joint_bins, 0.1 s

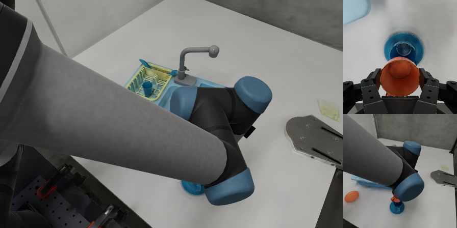R joints -222 -64 112 -124 -93 -34, 443 -228 131, -22 13 -97, -13 -99 -10, 52. Camera 171 -317 742, 47 36 -81, 61 -79 0

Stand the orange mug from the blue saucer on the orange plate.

128 127 129 127 128 127 37
